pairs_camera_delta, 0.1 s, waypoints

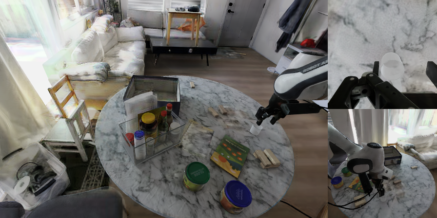R 489 69 767, -6 76 65, -99 5 -15, 72. Camera 609, 6 -77 -63

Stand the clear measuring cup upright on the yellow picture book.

position x=+2 y=-9 z=+18 rotation rx=-1.3 ry=+0.0 rz=-0.1 grip=+1
